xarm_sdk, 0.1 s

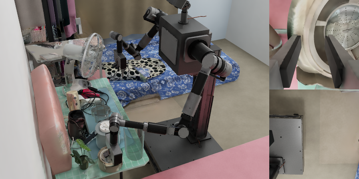R 308 -342 172, 0 0 -100, 3 -100 0, 82. L 597 407 80, 1 -17 -98, 3 -98 17, 22. Camera 881 1532 1353, -28 -78 -56, -94 34 0
right.set_servo_cartesian([308.1, -342.1, 172.3, -179.9, 0.3, 1.9])
right.set_gripper_position(850)
left.set_servo_cartesian([597.3, 407.0, 79.9, 169.9, -0.3, 1.8])
left.set_gripper_position(224)

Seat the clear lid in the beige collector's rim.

right.set_servo_cartesian([308.0, -342.0, 172.2, -179.9, 0.3, 2.0])
left.set_servo_cartesian([597.8, 405.4, 104.9, 174.5, -0.6, 1.3])
left.set_gripper_position(276)
